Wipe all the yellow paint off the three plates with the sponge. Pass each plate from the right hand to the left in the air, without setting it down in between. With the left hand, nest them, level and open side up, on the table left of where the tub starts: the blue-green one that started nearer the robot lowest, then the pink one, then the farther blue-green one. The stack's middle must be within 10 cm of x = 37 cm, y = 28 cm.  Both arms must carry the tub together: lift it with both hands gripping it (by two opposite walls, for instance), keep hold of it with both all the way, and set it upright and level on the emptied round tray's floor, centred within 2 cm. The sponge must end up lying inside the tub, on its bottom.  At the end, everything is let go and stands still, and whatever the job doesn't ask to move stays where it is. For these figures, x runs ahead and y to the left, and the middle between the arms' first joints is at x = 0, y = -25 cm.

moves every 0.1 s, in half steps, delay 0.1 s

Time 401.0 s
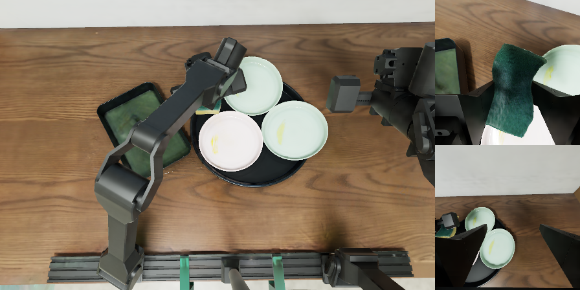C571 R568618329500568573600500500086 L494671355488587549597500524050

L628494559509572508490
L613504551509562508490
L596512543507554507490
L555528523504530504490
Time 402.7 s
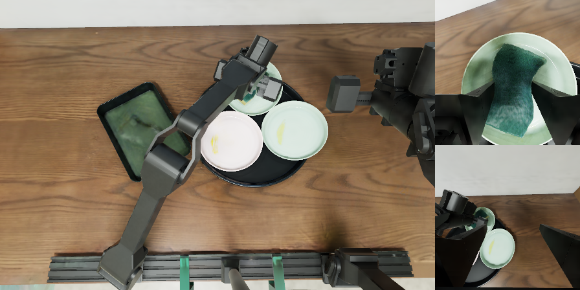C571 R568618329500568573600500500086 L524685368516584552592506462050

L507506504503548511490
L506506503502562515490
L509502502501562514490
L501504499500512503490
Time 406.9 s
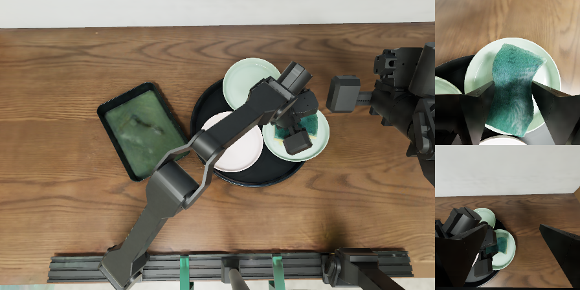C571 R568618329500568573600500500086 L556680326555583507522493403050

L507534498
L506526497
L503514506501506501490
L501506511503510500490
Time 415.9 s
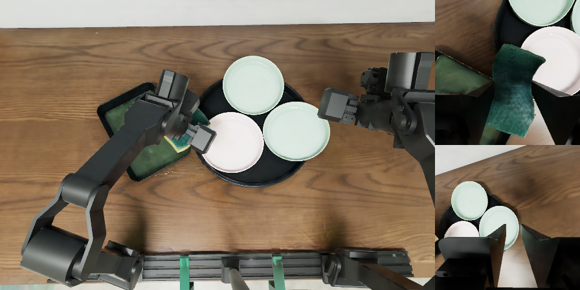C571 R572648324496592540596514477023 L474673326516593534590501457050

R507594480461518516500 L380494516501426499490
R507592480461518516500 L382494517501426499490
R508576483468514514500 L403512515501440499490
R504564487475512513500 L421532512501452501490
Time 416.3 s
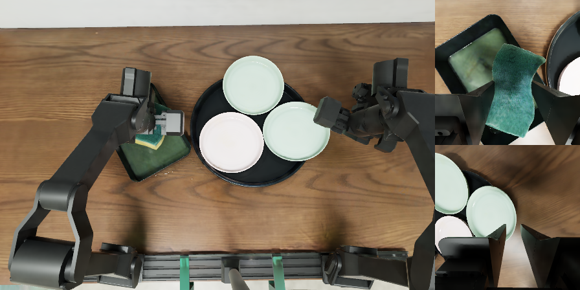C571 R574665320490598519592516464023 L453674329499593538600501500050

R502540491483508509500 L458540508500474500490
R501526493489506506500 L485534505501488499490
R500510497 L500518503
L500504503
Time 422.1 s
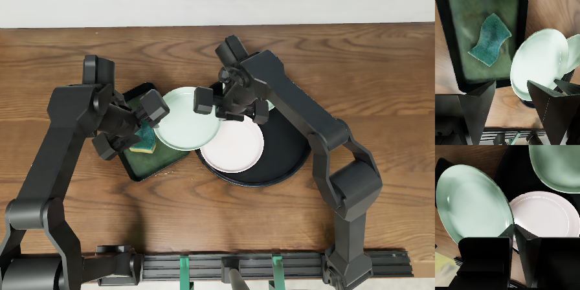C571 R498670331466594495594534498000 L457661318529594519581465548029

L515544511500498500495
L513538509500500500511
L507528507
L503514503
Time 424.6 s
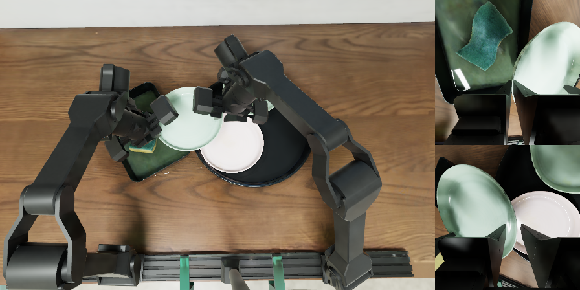C571 R498670331466594495594534499023 L460669319529594519580465548000

hold
hold
R503490500
R506484500
R515464498 L483502498500494500499
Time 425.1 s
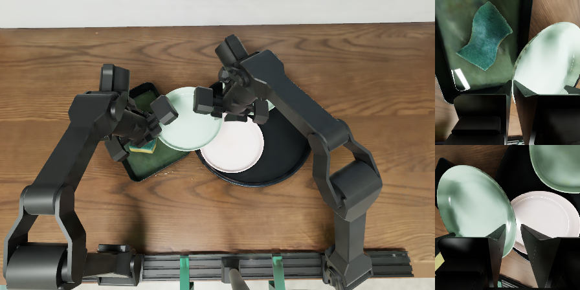C571 R498669331466594495594534498023 L460669319529594519580465548000

R524454495500502500500 L469502496500490500499
R542464481500512500500 L430502491500478500499
R552486466500520500500 L402504486499468501499
R568506451500530500500 L376506482499460501499
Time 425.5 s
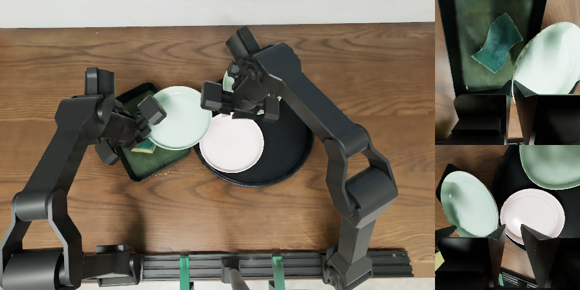C571 R506662327466594498594534492023 L447669318526594523572465560000

R576512442499538501500 L367506480500458500499
R582518439499540501500 L362504480500458500499
R582520439499538499500 L363504478500458500499
R567540450500532500500 L363502481500456500499
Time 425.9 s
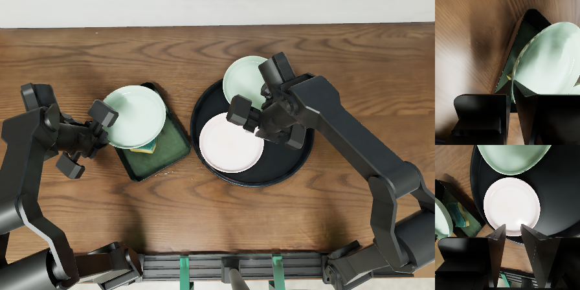C571 R522665316466594507588534467023 L419670314518594530552465578000

R551560462500524500500 L364504480500456500499
R527570479500512500500 L363504481500456500499
R511568491 L362502480500456500499
R501550499 L366508481500458500499
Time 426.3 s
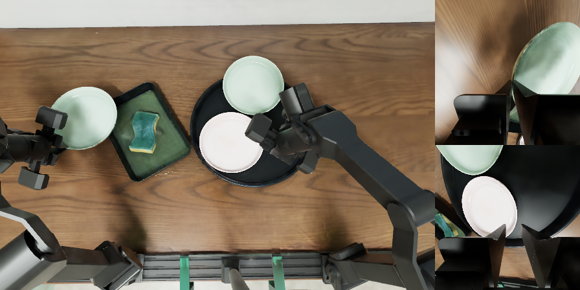C571 R530677311468594511584534458023 L392671310508594534526465590000

R501532499 L369514481500460500499
R499514499 L406546488500470500499
R499506499 L440574492500480500499
L476572497500492500499
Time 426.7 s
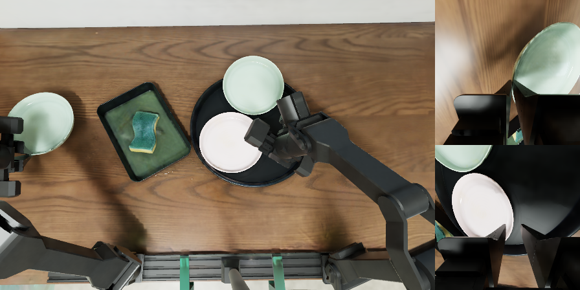C571 R530681311468594511584534458023 L372679307501594535506465594000

L493550499
L499524499
L500510500
hold
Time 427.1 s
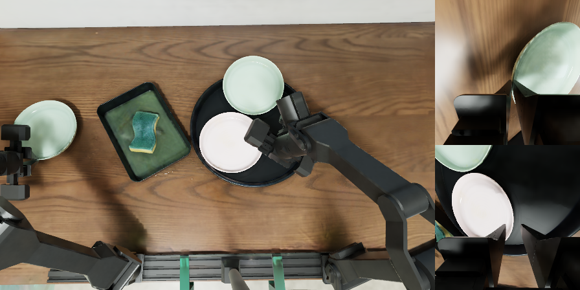C571 R530681311468594511584534458023 L371686307500594535505465594000

hold
R499510501 L500510500500498500499
R494522500 L500520500500496500499
R489536503 L500524500
R486544506 L499522499
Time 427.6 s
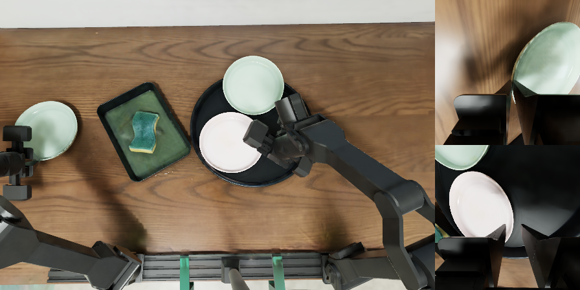C571 R529685311467594511584534458023 L371688307500594535503465594000

R489538506 L500514500
R493528505 L500506500
R496512502
R500506500
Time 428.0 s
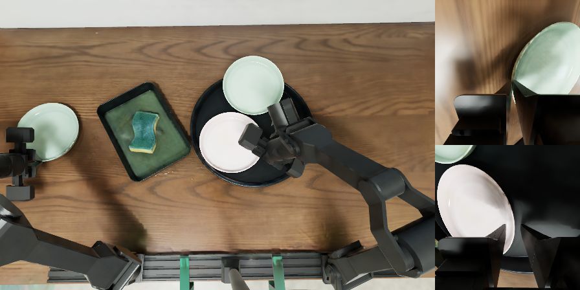C571 R527691312468594511584534458023 L371690307500594535503465594000

hold
hold
hold
R500500500500502500476 L500500500500500500523
R500500500500502500476 L500500500500500500523
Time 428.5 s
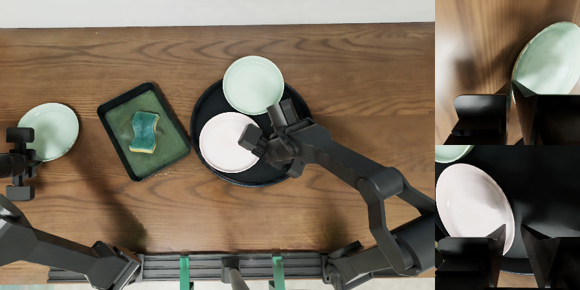C571 R527691312468594511584534458010 L371690307500594535503465594005

R500500500500500500490 L500500500500500500518
hold
hold
hold
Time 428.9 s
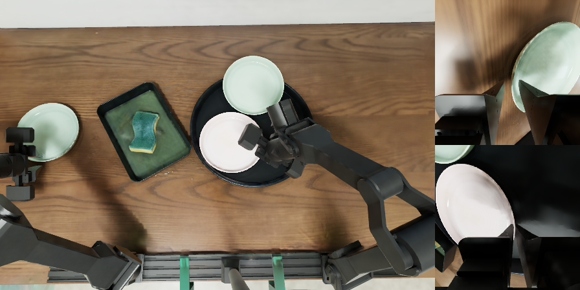C571 R527691312468594511584534458000 L371690307500594535503465594023

hold
R500494500 L500484494
R501486499 L501470487
R504468498 L510438480500504500500
R507452498 L521416476500508500500
R506436497 L565426491500522500500
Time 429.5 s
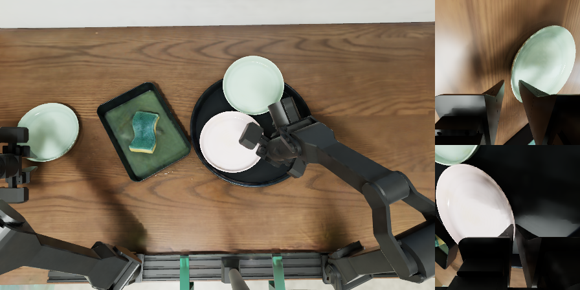C571 R528685312468594511584534458000 L373680303501594534505466594023

R506424497 L604450508500534500500
R495432506501494501499 L628470519500542500500
R482442514501490501499 L633472523500544500500
R460464529501480501499 L637474524500546500500
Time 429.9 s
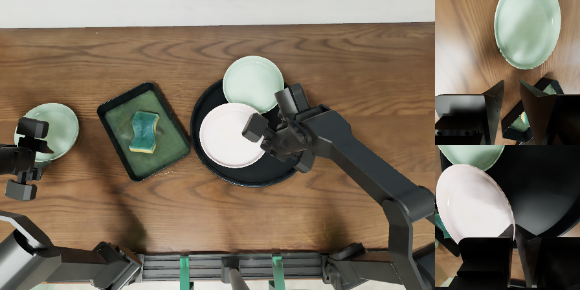C571 R527672313467594510585534461000 L396671307510594533530466589023

R442480540500474500499 L637472524500546500500
R430492547500470500499 L637472524500546500500
R425496550500468500499 L637474524500546500500
R426496549500468500499 L636472523500544500500
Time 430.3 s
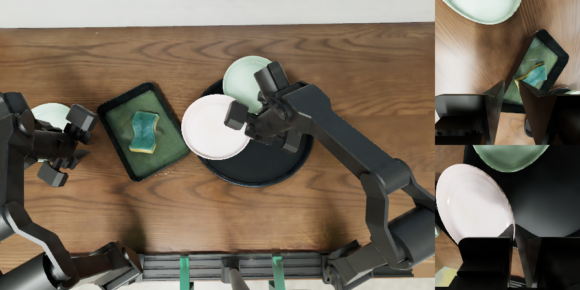C571 R513670321466594503591534478000 L424666312520594528557465575023

R427496547501470501499 L636470523500544500500
R441498541501476501499 L626472522500542500500
R451498534500480500499 L617474520501540501500
R470498521500486500499 L581482514500528500500
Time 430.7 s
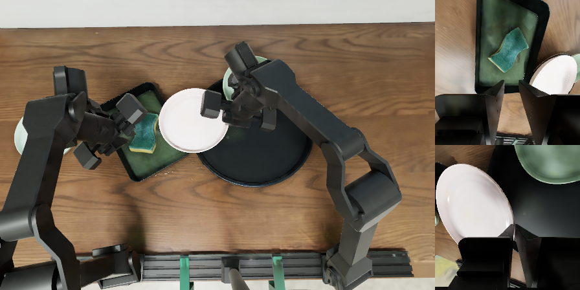C571 R500670329466594497594534494000 L450660316527594521577466554023

R479496514500490500499 L553490507500518500500
R489500506 L520496505500506500500
R497500503 L509498502
hold
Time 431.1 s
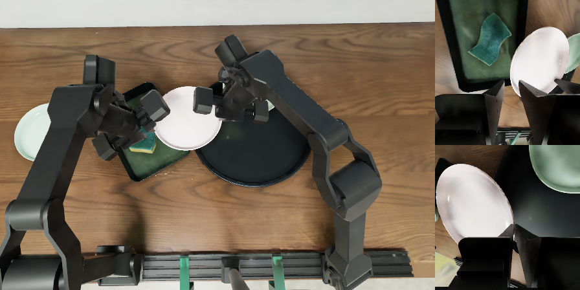C571 R498670331466594495594534498000 L456659317529594519580466548023

hold
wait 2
L503512503
L506522505
L512538511501500499500
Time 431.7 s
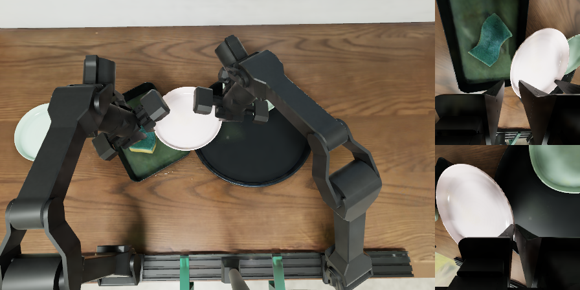C571 R498670331466594495594534498000 L457661318529594519580466549023

L515546513
L513540509
L509528505
L503514503
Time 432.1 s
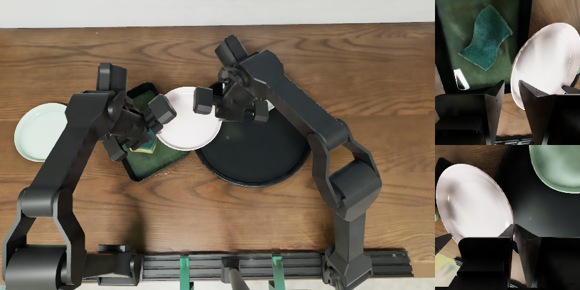C571 R498670331466594495594534498000 L459668319529594520580465548023

L500504500
hold
hold
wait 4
L500500500500500500476
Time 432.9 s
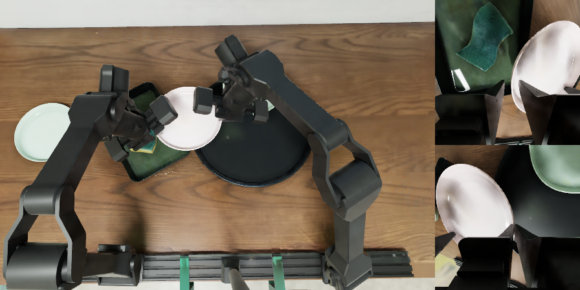C571 R498670331466594495594534498000 L459669319529594520580465548023

L500500500500500500476
L500500500500500500490
hold
hold
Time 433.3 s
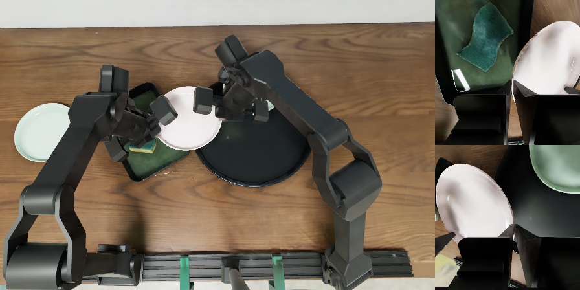C571 R498670331466594495594534498000 L459669319529594520580465549001

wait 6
R500498500500500500523
R500498500500500500523
R500498500501500501519
hold
hold
